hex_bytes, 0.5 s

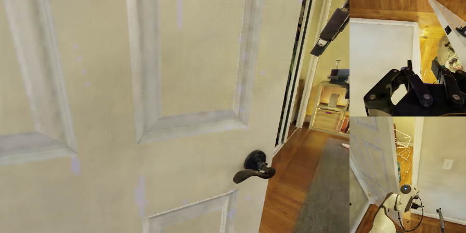R 380 -12 517, -24 92 31, -68 7 -73, 44. Camera 374, 0 31 95, 100 0 0

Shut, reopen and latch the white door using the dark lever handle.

8D9AFC8F883589B57B7FB
